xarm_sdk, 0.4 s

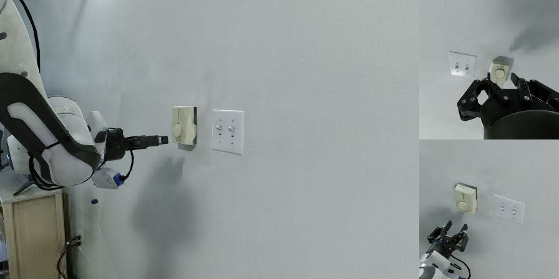R 705 325 454, 100 -6 0, 6 98 -17, 61. Camera 239 -324 563, 71 69 -13, 70 -72 1
arm.set_servo_cartesian([704.7, 325.3, 453.8, -91.1, 80.1, -94.3])
arm.set_gripper_position(586)

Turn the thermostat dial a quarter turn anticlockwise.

arm.set_servo_cartesian([741.8, 333.0, 473.8, -90.7, 80.0, -94.0])
arm.set_gripper_position(592)
